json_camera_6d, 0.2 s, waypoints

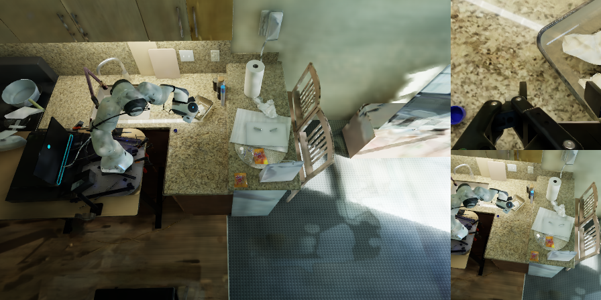R -288 -285 1868, -23 -3 97, 90 -40 20, 66. Camera 1644, 0 -45 -89
{"arm": {"position": [-0.288, -0.285, 1.868], "rotation": [-0.381, -0.917, -0.119, 0.896, -0.398, 0.197], "gripper": 0.066}}

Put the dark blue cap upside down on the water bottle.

{"arm": {"position": [-0.318, -0.248, 1.854], "rotation": [-0.346, -0.908, -0.237, 0.904, -0.390, 0.175], "gripper": 0.066}}
